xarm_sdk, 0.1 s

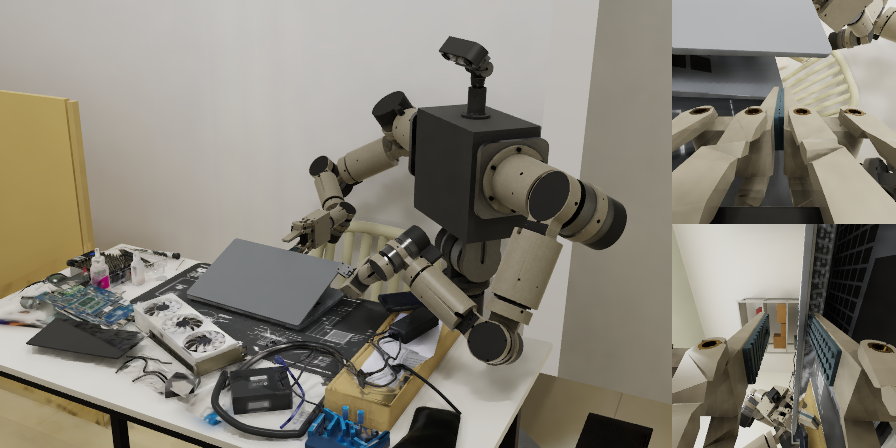R 434 -135 107, 75 66 -1, -1 0 -100, 32. L 344 45 63, -9 -86 -51, -74 -28 61, 0. Camera 948 1613 831, -32 -88 -34, -94 34 0
right.set_servo_cartesian([433.8, -134.5, 107.2, -90.3, 0.1, -48.7])
right.set_gripper_position(355)
left.set_servo_cartesian([344.2, 44.8, 62.7, 129.7, -37.6, -33.2])
left.set_gripper_position(0)

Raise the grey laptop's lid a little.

right.set_servo_cartesian([433.9, -133.5, 109.5, -90.5, -0.1, -48.6])
right.set_gripper_position(350)
left.set_servo_cartesian([344.1, 44.7, 62.7, 129.7, -37.6, -33.2])
